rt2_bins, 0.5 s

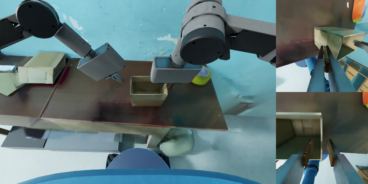R 428 -114 155, 17 1 -99, -1 -100 -1, 26. L 452 67 159, 0 -53 -85, -1 -85 53, 0. Base. Head 0 57. Camera 148 0 545, 54 0 -84, 0 -100 0

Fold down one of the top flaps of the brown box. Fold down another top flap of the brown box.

0 133 117 144 163 119 131 203 128 122 126 128 128 128 255 128 128 128 128 128
